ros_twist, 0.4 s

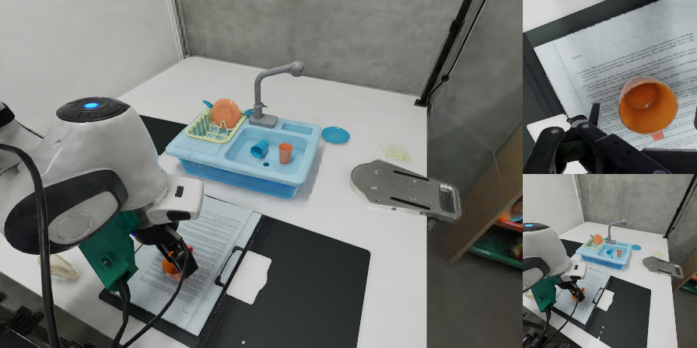R 408 -105 68, 3 -2 -100, 35 94 0, 87. Camera 223 -369 559, 67 29 -69, 39 -92 0

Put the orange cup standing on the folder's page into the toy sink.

twist: {linear: {x: -0.001, y: 0.000, z: -0.041}, angular: {x: 0.00, y: 0.00, z: 0.00}}
gripper: {position: 0.088}
